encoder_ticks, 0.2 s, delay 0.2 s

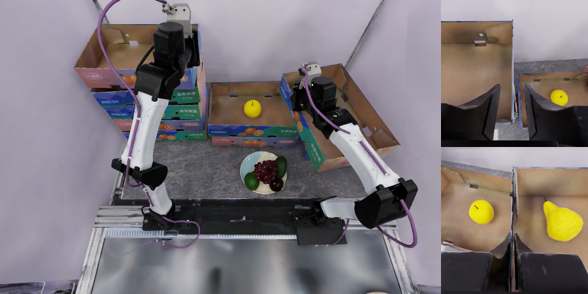R joints 16 74 71 -20 6 2, 390 -205 310, 91 17 -39, 19 -98 0, 3. L joints -26 102 141 -53 -21 -5, 428 161 502, 97 -9 -23, -9 -100 0, 36. Camera -180 47 955, 49 3 -87, -1 -100 -5
2229,2885,2855,1815,2112,2070,3,1748,3208,3651,1450,1810,1996,36

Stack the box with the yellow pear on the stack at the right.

2128,2976,2915,1859,2062,2049,0,1748,3210,3657,1445,1807,2000,36
